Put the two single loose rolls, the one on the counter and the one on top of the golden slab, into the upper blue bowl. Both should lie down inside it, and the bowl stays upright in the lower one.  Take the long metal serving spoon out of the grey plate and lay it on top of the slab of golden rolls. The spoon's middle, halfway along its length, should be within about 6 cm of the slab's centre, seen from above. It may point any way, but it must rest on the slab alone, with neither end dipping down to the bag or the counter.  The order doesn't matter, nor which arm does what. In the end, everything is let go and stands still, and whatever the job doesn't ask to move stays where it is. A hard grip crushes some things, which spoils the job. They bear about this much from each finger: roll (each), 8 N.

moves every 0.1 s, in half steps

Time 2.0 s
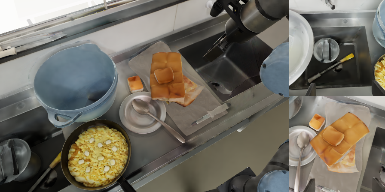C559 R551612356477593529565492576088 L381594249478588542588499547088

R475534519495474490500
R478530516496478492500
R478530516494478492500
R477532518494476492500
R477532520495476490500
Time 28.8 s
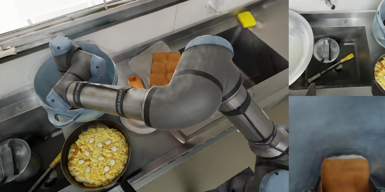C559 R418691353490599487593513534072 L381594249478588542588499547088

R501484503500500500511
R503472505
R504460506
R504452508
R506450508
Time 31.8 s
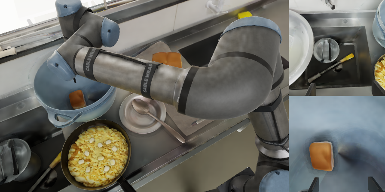C559 R435658361491599488593513534078 L381594249478588542588499547088

R530462512
R530460512
R530460510
R525468508
R527468509
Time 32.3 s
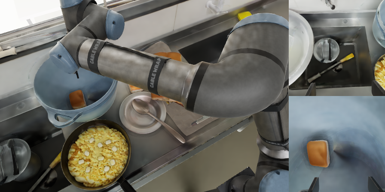C559 R439653362491599488593513534078 L381594249478588542588499547088

R527468509
R529466509
R530462512
R530462512
R532460513
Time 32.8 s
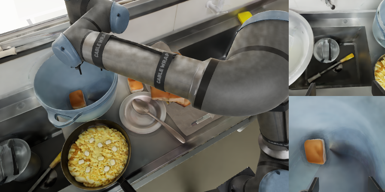C559 R443648364491599487593513534078 L381594249478588542588499547088

R530460512
R524466510
R516474508
R511484504
R506490502
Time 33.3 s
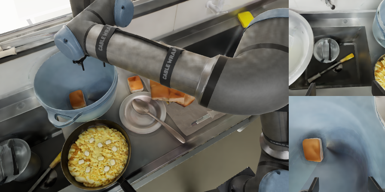C559 R446644365491599487593513534078 L381594249478588542588499547088

R504494501
R502496501
hold
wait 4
R507492504498500499510
R514484509498500499510
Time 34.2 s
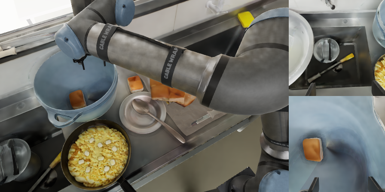C559 R447643365491599487593513534078 L381594249478588542588499547088

R522480516498500499510
R529478520498500499510
R534480524499500497505
R527486519
R529488520
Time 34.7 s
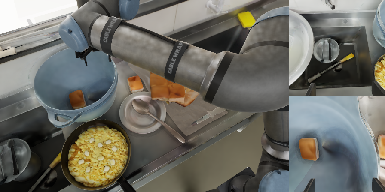C559 R451641368491599486593513533088 L381594249478588542588499547088

R531492521497500497500
R536492525
R538494525
R540494526497500497500
R540494526
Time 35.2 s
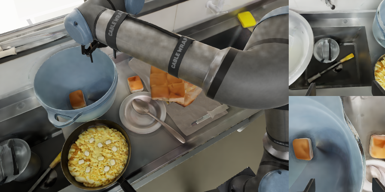C559 R457640371493599485594512533088 L381594249478588542588499547088

R541494528497500495500
R536494525
R538494525497500495500
R538498525
R539500528496500494500
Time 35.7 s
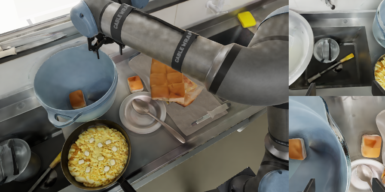C559 R463639375495598483594510533088 L381594249478588542588499547088

R539502528496500494500
R541502528496500494500
R541504528496500494500
R541504528496500494500
R532504523
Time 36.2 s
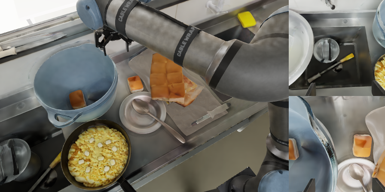C559 R469639379498598481594509533088 L381594249478588542588499547088

R530508523
R532510523497498497500
R534514524
R536514525497498495500
R536518525496500494500
